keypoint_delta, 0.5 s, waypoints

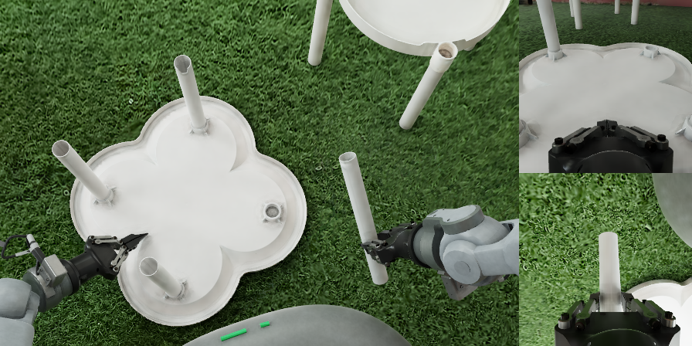R 202 1124 236, -33 92 23, -82 -16 -54, 28. L -231 1226 270, 66 53 54, 63 1 -78, 0. Camera 1248, 0 95 31, 100 0 0

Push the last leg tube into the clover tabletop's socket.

R462498509442466521491476547
